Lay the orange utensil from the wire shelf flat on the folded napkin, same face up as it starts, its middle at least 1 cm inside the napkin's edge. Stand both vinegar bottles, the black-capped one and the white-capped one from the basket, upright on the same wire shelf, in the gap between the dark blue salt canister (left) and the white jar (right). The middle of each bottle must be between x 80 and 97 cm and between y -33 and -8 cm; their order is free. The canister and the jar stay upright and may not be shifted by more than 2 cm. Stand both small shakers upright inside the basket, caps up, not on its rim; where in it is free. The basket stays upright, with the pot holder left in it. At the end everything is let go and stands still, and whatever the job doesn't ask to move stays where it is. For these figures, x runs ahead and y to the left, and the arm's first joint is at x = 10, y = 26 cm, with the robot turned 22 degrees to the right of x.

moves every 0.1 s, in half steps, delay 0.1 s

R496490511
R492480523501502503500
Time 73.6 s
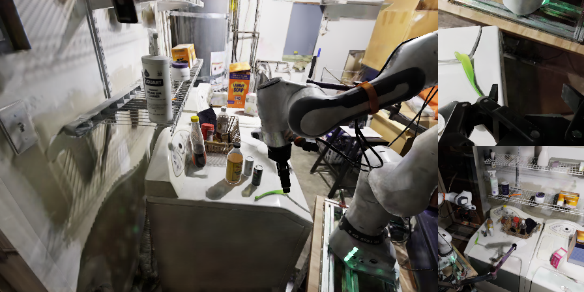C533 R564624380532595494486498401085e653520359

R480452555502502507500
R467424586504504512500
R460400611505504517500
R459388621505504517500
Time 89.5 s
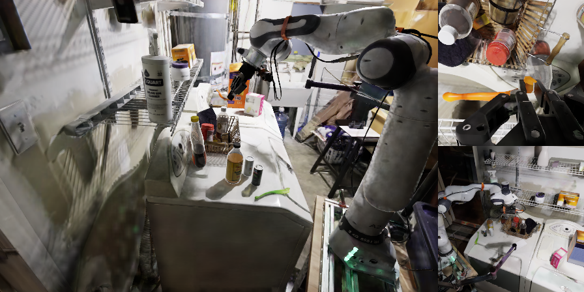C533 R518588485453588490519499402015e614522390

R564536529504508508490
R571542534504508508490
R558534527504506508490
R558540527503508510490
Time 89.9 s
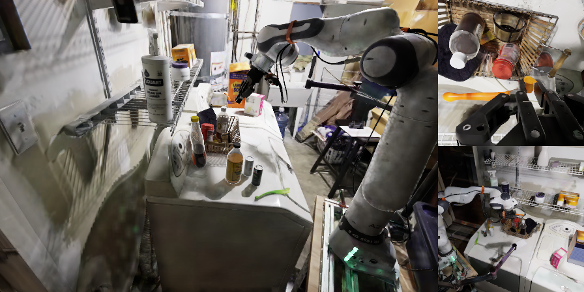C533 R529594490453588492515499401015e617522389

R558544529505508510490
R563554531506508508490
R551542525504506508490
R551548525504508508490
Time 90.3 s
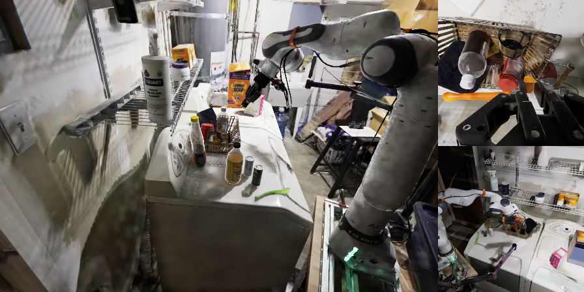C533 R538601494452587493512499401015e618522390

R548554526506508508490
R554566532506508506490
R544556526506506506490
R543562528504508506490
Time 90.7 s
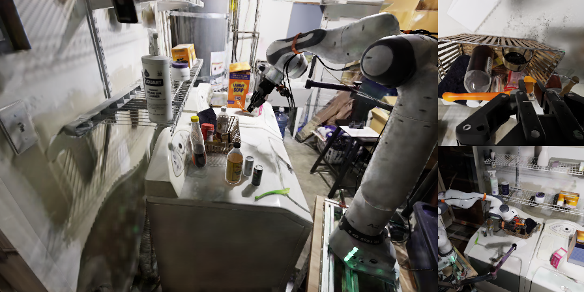C533 R544607496451587495509499400015e619522391

R542570532504508506490
R547580536506508506490
R541570534507508505490
R543576535505508504490
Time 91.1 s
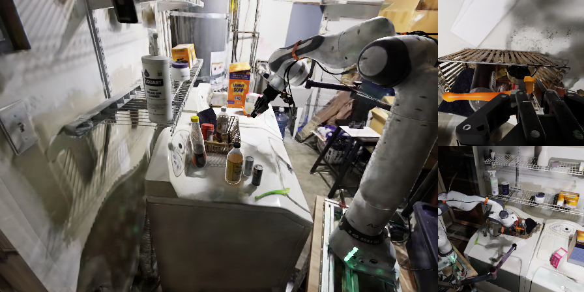C533 R550615499450587496506499400015e619522392

R541578534505508504490
R544586537507508505490
R535568532508506503490
R526576528506506502490
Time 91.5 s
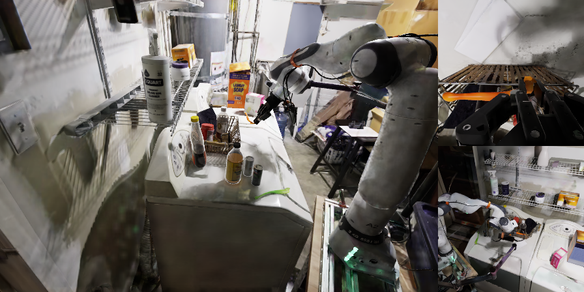C533 R555626502449586497503498400015e617524396

R516582527506506502490
R510578525508506503490
R501588522508504501490
R491586518508504501490
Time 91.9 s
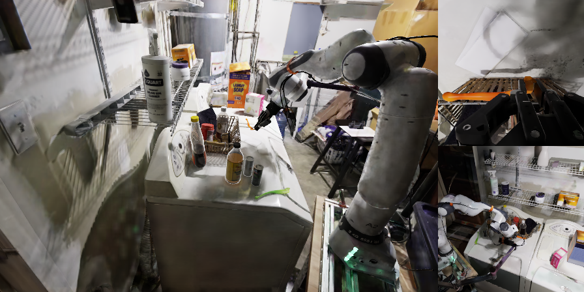C533 R557637503449586498501498400015e613527401

R486580516506502500490
R490572516506502500490
R496562518506502500490
R501550522508504503490
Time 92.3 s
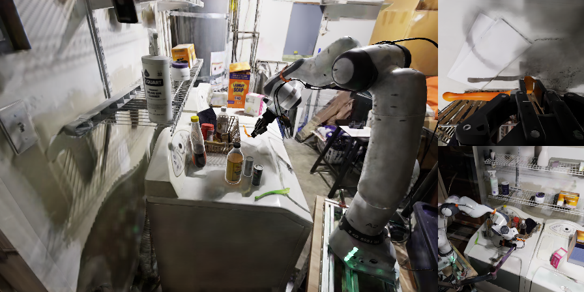C533 R554648503450586497501498400015e609530404

R505534523508504503490
R508528524508504501490
R508526524508502501490
R506526524508502501490
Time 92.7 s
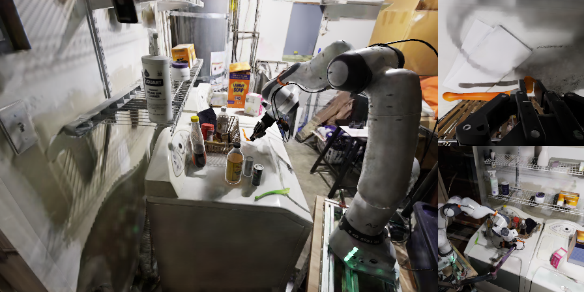C533 R554652503449586497501498400015e608532406

R506528524508502501490
R508524524508504501490
R508524524508504501490
R508524524508504501490
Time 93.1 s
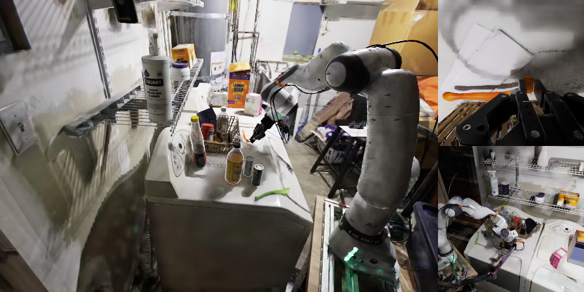C533 R553654503449586498501498400015e607532407

R508520524508502501490
R509516522508502501490
R508512524508502501490
R506510524508504501490
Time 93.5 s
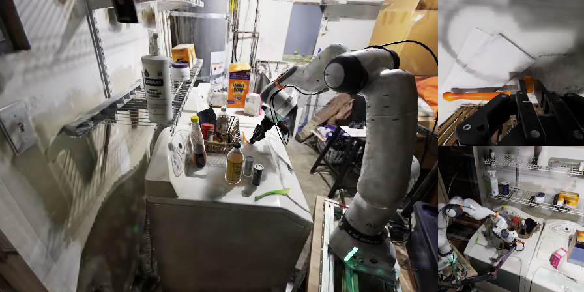C533 R554656503449586498501498400015e607533408

R506508524508504501490
R506508524506504500490
R508508518
R506506513
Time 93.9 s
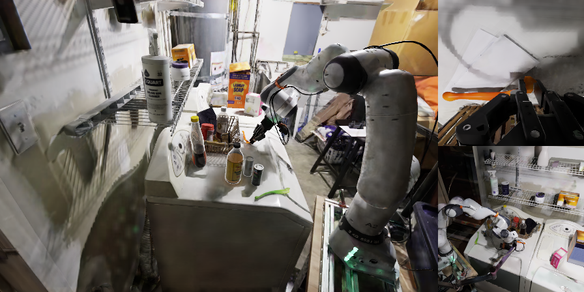C533 R554656504449586500500500400015e606533408

R502504507
hold
hold
hold
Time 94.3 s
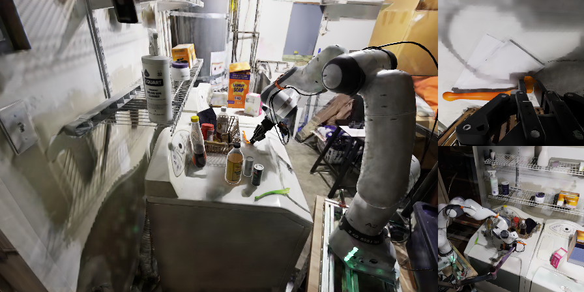C533 R555657506449586501500501400015e606534409

hold
hold
hold
R501498498500500500517
R501498498500500500517
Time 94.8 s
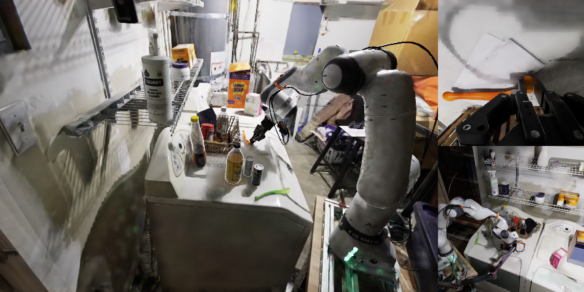C533 R554657506449586501500501400015e606534409

R501498498500500500517
R501498498500500500509
hold
hold
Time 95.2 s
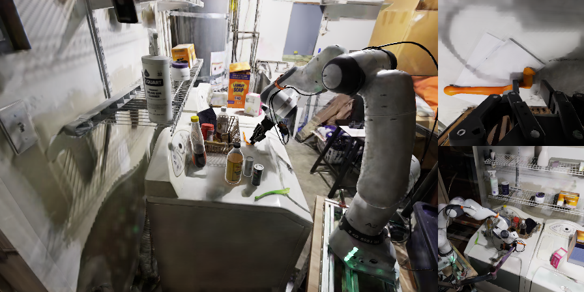C533 R554657506449586501500501400032e606534409

R503488499
R507478498
R513452498
R520426499
R512398496498502506509
R501380492497502509509
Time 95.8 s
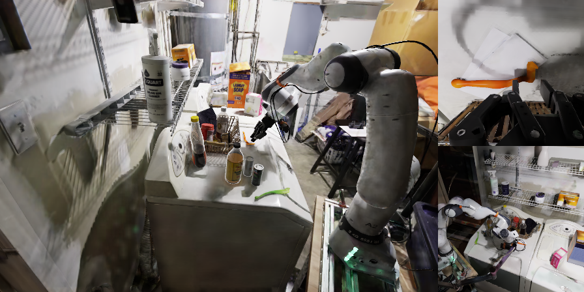C533 R555652508449586503499504400034e608532407

R479368488496504518523
R464366487494506521516
R448370490494508528523
R434376495493510531514
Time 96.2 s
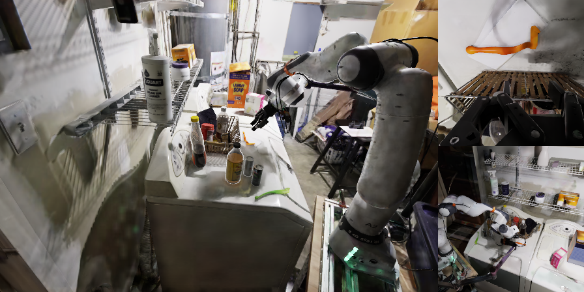C533 R552633509442581506496505400056e613528402

R416388504495512538512
R403398510494512540506
R407424516495512538500
R421446518495508532500
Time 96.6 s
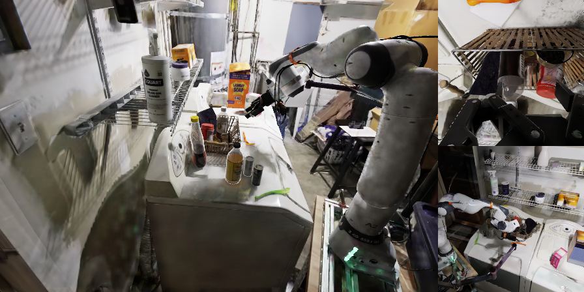C533 R538615512427567512487504401070e614526398

R438466520497506526500
R450480522499504521500
R461490520498502516500
R467496520500500513500
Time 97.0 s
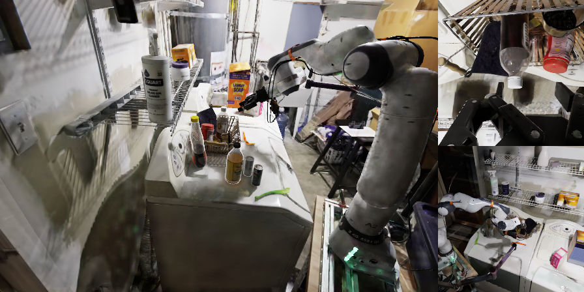C533 R530609513420558515483501401070e613526399

R472498520500500511500
R474500518501498509500
R476500519499498508500
R479502518499498508500
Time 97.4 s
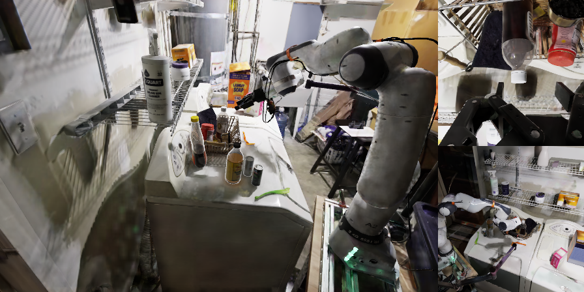C533 R526609516417554516481500402070e612527401

R479500518499498508500
R480502514499498508500
R486502510500498506500
R489502507
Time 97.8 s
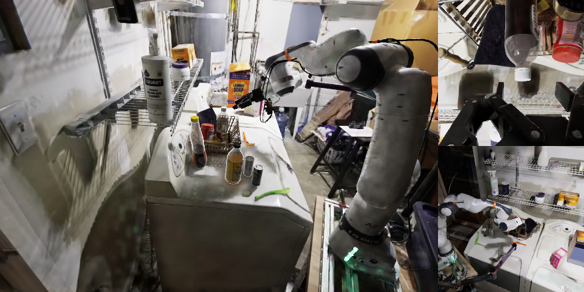C533 R524608517416551517480500402070e610528402

R492502506
R494500504
R494500504
R495502502
R495502502
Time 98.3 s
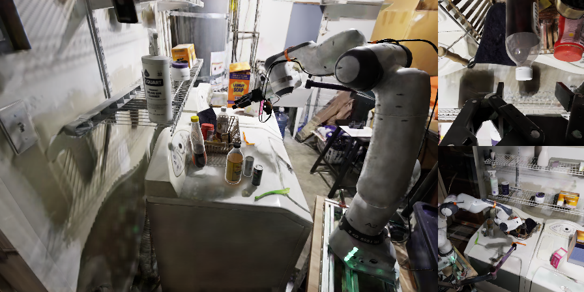C533 R524608518416551517480500402070e610529403

R496502501
hold
hold
hold
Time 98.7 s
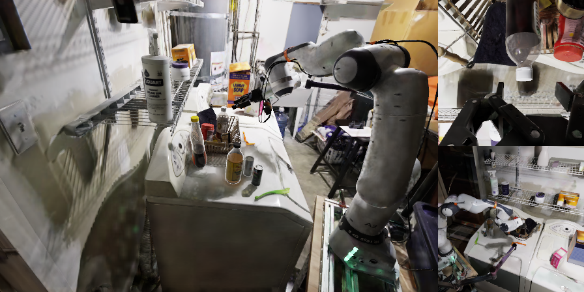C533 R523609518415550516481500402070e610529403

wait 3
R491506501
R480512503
R456526510
R437538516
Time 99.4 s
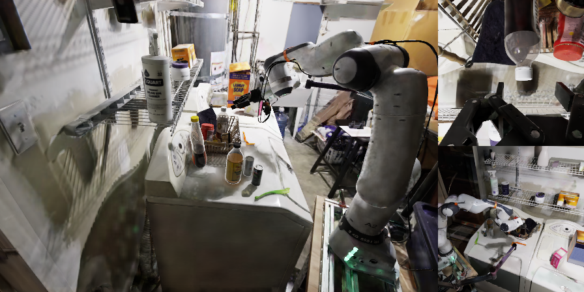C533 R521609518414549515482499402070e609530405

R431544520
R434546523
R451536523504504495500
R467524520504504495500
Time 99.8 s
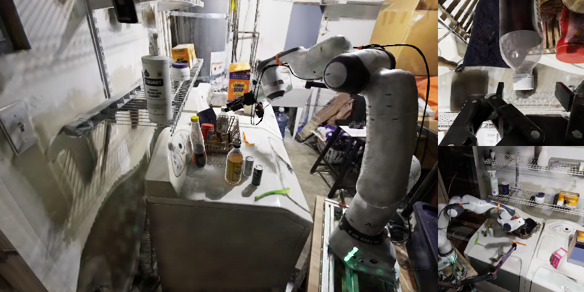C533 R513614518414549513483498401070e605534408

R483512517504504495492
R493504514504506495492
R496502511503506497487
R497504509503506497493
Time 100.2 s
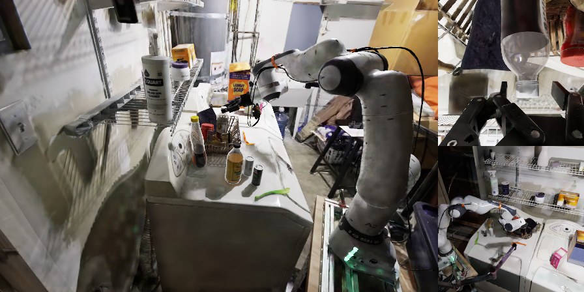C533 R510616520414549513484498401061e603536410

R497506508504506495487
R496506505502504494493
R497504503501502496460
R497502501501502498460
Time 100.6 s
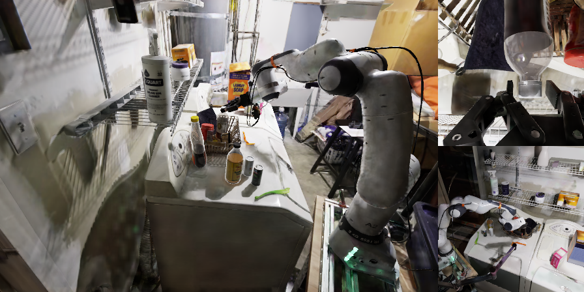C533 R509616520415550516482500402044e602536410

R503502503500500500460
R504500501498500499466
R504500501498500499468
R502500501498500499468
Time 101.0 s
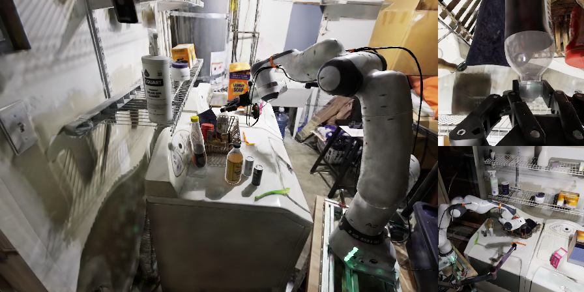C533 R509616521415550516481500402032e602536409

R502490501498500499468
R502480501
R503452499
R501424498
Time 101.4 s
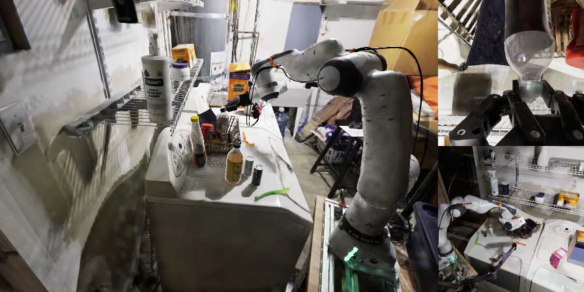C533 R510616521415551516481500402032e602536409

R499384497
R497350490
R499352485
R500368481
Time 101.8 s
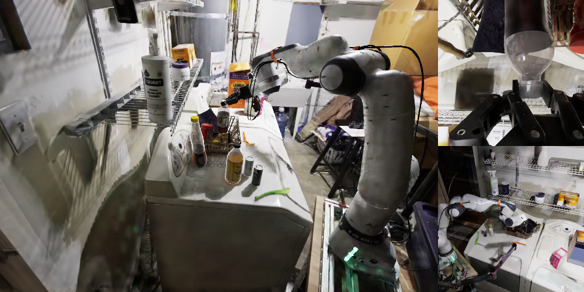C533 R509605523416552517480501402032e603534408

R502412477497496503490
R502448477497496503490
R501472479497496503490
R501480479497496503490
